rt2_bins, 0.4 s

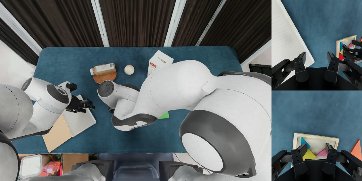R 371 89 25, 7 -12 -99, 49 -86 14, 48. L 342 276 75, -1 -44 -90, 21 -88 43, 54. Camera 123 11 856, 40 0 -92, 2 -100 0

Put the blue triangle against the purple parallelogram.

0 128 128 129 128 128 128 111 128 128 128 128 128 128 93
